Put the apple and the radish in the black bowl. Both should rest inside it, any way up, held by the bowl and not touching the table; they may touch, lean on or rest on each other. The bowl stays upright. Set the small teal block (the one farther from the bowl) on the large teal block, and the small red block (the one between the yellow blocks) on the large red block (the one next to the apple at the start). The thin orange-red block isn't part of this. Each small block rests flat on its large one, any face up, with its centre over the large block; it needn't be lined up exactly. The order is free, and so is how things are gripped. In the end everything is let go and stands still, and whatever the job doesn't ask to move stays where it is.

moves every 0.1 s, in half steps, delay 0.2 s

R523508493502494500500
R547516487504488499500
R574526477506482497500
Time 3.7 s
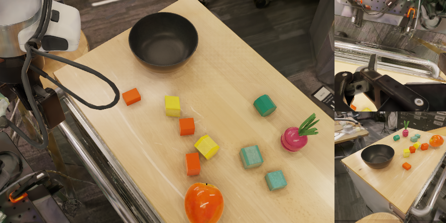C561 R442629312484597482422499562088e378550232

R591532471508480497500
R596534468508478497500
R598534468508476497500
R599534470507474495500
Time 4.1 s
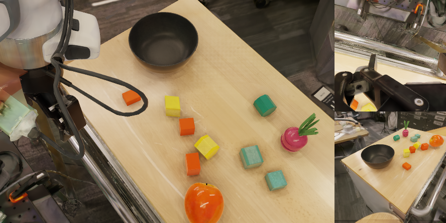C561 R450633310486598484418498556088e380549232

R597534470505474495500
R597534470505474495500
R597536470505474495500
R597536470506476497500
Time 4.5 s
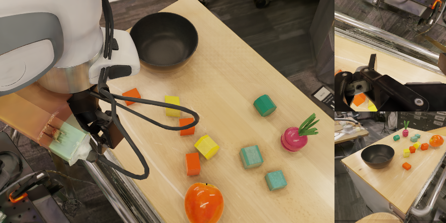C561 R464637306490599486412497547088e384548235

R599536470508476497500
R601534470507474495500
R603532469505474495500
R603530471505474495500
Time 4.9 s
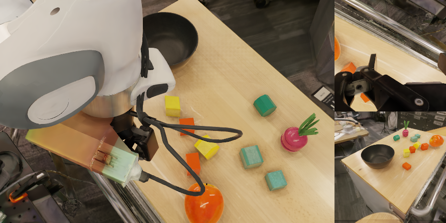C561 R476643302492599490407496537088e389546238

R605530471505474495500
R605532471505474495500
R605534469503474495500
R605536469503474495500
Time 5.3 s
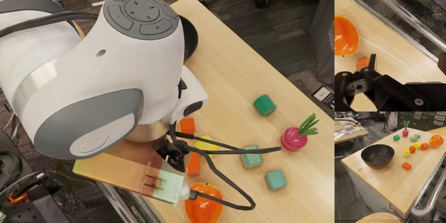C561 R489648298495600494403497525088e396545242

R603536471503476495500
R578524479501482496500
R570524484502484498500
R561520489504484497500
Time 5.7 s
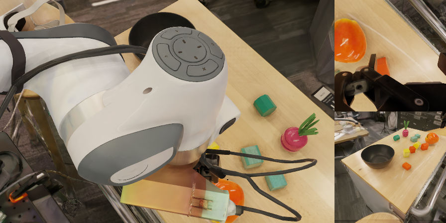C561 R502654294497600496401498514088e404544246

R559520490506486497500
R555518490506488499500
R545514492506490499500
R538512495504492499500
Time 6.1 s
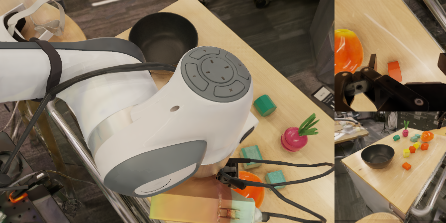C561 R509658292499600497400499507088e409544250

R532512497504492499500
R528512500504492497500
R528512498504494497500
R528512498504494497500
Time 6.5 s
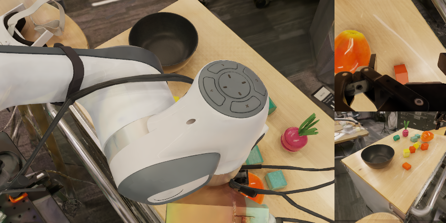C561 R513660290499600498400499504088e413544253

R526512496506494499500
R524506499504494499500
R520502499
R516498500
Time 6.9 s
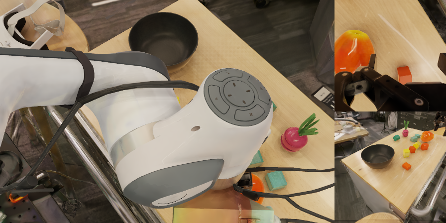C561 R515663290499600498400499501088e414544254

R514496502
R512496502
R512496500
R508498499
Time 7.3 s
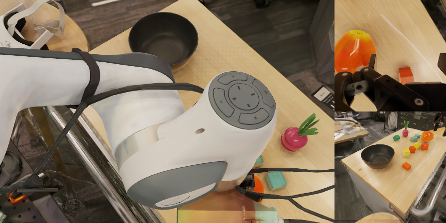C561 R516663290499600499400499500088e415544255

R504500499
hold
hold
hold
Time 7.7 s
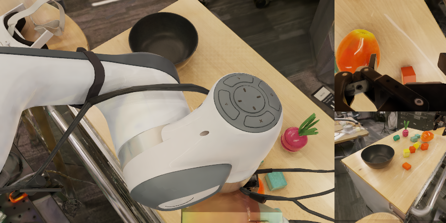C561 R517663290500600500400500499088e416544255

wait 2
R521496507502502500500
R544490512502504500500
R571500516500506500500
R587514518498506500500
R577522513496504503500
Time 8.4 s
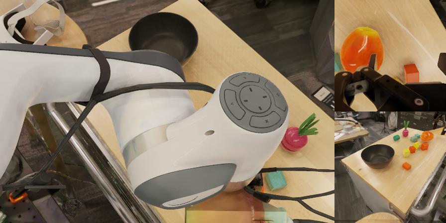C561 R520662291501600501400501501088e418545257

R573538514494504503500
R570548512496506503500
R556556508496506503500
R543564502
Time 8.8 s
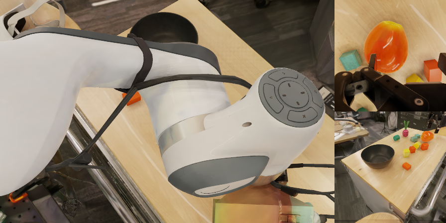C561 R530664294501600501400501503088e426547264

R526562498
R514556498
R508540499
R504528501
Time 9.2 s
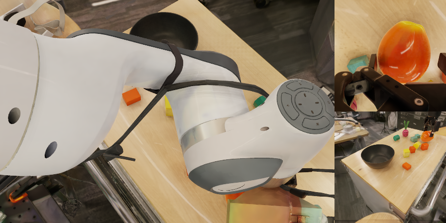C561 R536673295500600500400500506088e433551271

R503514504
R501508504
R501502504502500500460
R500500502502500500460
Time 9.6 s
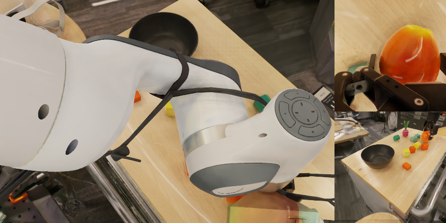C561 R537678294500600499400500506088e436553273

R500500502502500500460
R498502502502500502460
R496504501500500502460
R496504501500500502460
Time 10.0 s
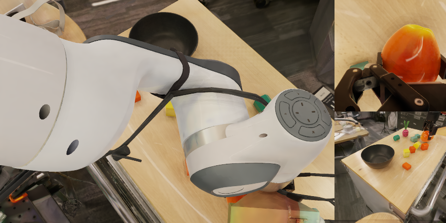C561 R537678295501600500400501506072e436553273

R494504501500500502460
R494504501
R494504501
R494504501
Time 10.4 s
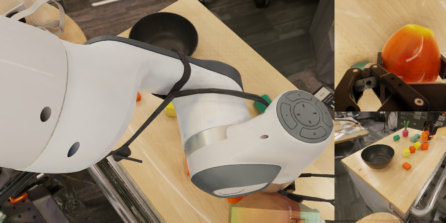C561 R537678295500600500400500506072e436553273

R494504501
R491476509
R487450520
R471422555
R457398585
R449402598
R445416595
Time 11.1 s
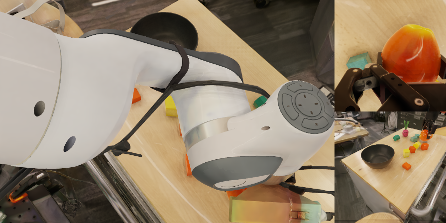C561 R537674299500600501400500504072e435552273

R447434582494504501490
R459454550492504501490
R462462548492506501490
R465466551492506501490
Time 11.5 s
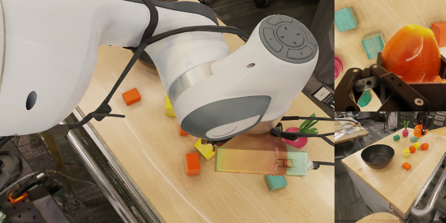C561 R530664316500600503400500503072e429550272

R461464564494506501490
R467466553494504499490
R465466555492504499490
R464468558492506499490
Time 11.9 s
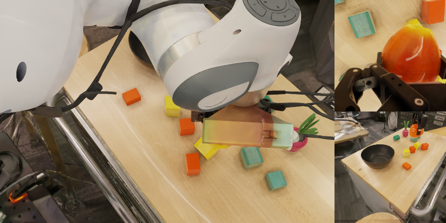C561 R526661326499600503400499503072e428550273

R461468566492506499490
R467472553492506499490
R469474555492504499490
R470478559492504499490
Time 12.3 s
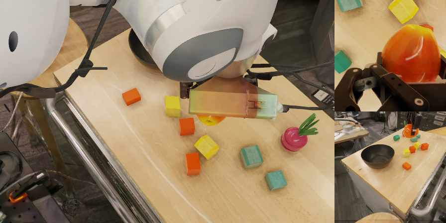C561 R521658337500600503400499503072e426550275

R469480567492506499490
R476484556492506499490
R476486560490506499490
R477488564490506499490
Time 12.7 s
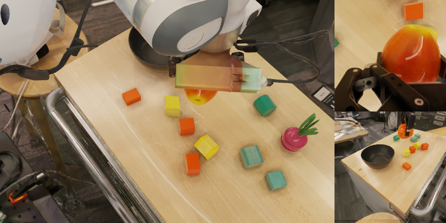C561 R515656348499600504400499503072e426550277

R474488572492506499490
R478490560492506497490
R477492564492506497490
R475492566492506499490
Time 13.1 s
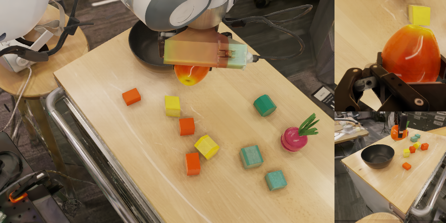C561 R511655359499600504400499503072e426551281

R474490574492506499490
R480490561492506499490
R479494566492506499490
R478496570492506499490
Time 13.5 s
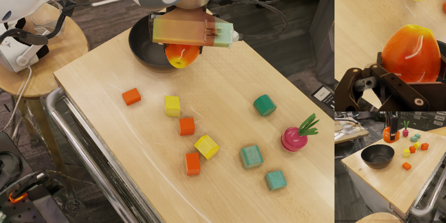C561 R506655370499600504400499503072e426553285

R473496579492506499490
R479496566492506497490
R479498564492506497490
R484500557493506497490
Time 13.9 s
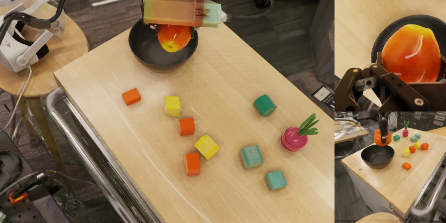C561 R501656381499600503400499503072e427556291

R485500551493508497490
R488498544493508497490
R491496534492506499490
R494498527492506499490
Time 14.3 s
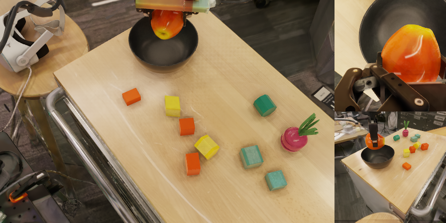C561 R498657390499600503400499503072e428559296

R495498521492506497490
R497500519493506497490
R494500515493506497490
R496500513493506497490
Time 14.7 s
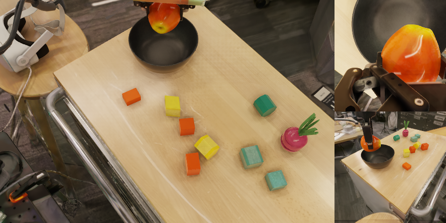C561 R496658395499600503400499503072e429561299

R496500513493506497490
R498498512493506497490
R499496508493506497490
R501494504493506497490
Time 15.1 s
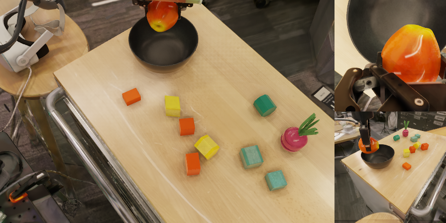C561 R495659397499600503400499503072e429562300

R500492500493508497490
R499490496493508497490
R501490496493506497490
R503494495495502497490
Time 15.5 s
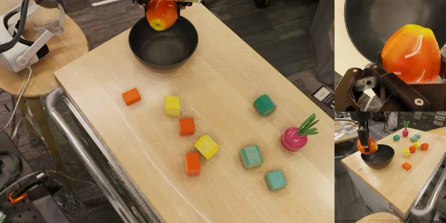C561 R495660398499600502400498504072e429563301

R505498495
R505502495
R505502495
R502502498
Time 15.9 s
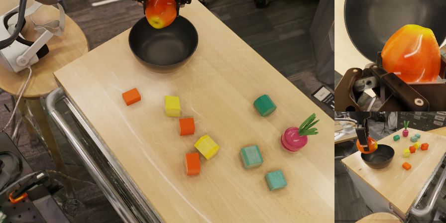C561 R495659398500600500400500506072e429563302

hold
hold
hold
hold
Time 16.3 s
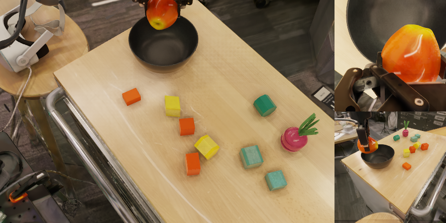C561 R495659398500600500400500506072e429563302

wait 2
R503520493
R505542489
R506560487
R506572487
R508570489
R507564491
R507552493
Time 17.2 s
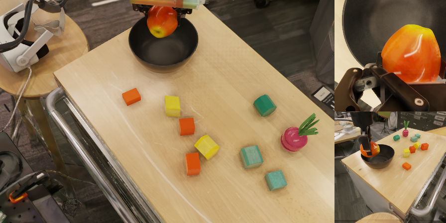C561 R495666396500600498400500506072e430565303

R505542495
R504530499
R504522501506498499490
R502516502506498499490
